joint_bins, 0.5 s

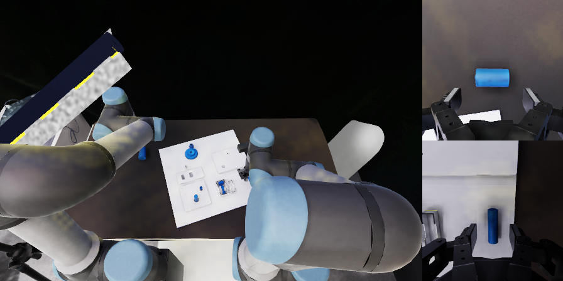R joints -185 -90 142 -142 -90 -24, 349 -147 45, 0 0 -100, 32 -95 0, 41. L joints -184 -81 120 -129 -90 -103, 481 351 101, 1 0 -100, 99 16 1, 75. Camera -87 9 934, 57 2 -82, 1 -100 -1

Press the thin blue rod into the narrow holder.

128 137 130 119 129 124 123 128 128 128 128 128 128 224
